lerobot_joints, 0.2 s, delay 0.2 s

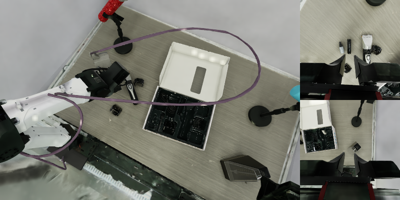R joints -19 48 73 -66 -14 -12, 203 -336 296, 77 0 -64, 1 -100 1, 35. L joints -19 84 52 -40 -32 -58, 289 273 82, 42 41 -81, 70 -72 0, 31. Camera 144 -3 770, 23 13 -97, 47 -88 -1
{"right_j1.pos": -18.9, "right_j2.pos": 48.4, "right_j3.pos": 72.7, "right_j4.pos": -65.7, "right_j5.pos": -14.3, "right_j6.pos": -12.4, "right_grip.pos": 40, "left_j1.pos": -19.1, "left_j2.pos": 83.7, "left_j3.pos": 51.6, "left_j4.pos": -39.7, "left_j5.pos": -32.3, "left_j6.pos": -57.9, "left_grip.pos": 35}

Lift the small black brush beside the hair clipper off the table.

{"right_j1.pos": 1.7, "right_j2.pos": 56.7, "right_j3.pos": 78.9, "right_j4.pos": -69.4, "right_j5.pos": -5.3, "right_j6.pos": 2.8, "right_grip.pos": 41, "left_j1.pos": -16.4, "left_j2.pos": 89.3, "left_j3.pos": 44.8, "left_j4.pos": -26.1, "left_j5.pos": -31.2, "left_j6.pos": -54.7, "left_grip.pos": 35}
